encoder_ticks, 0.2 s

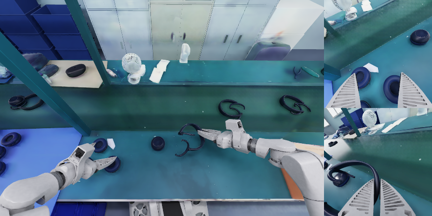R joints -84 -27 11 -105 27 -62 32, 341 -240 80, 64 48 -59, 33 -88 -35, 14. L joints 77 38 4 -114 16 61 -61, 335 275 103, 54 -28 -79, -66 -73 -19, 114. Base. Camera 80 44 744, 57 -13 -81, -22 -98 0
1095,1740,2172,857,2358,1341,2408,14,2920,2478,2093,752,2235,2740,1357,114,0,0,2048

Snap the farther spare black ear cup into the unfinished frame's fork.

1095,1740,2172,857,2358,1341,2408,0,2867,2487,2098,820,2223,2769,1330,116,0,0,2048
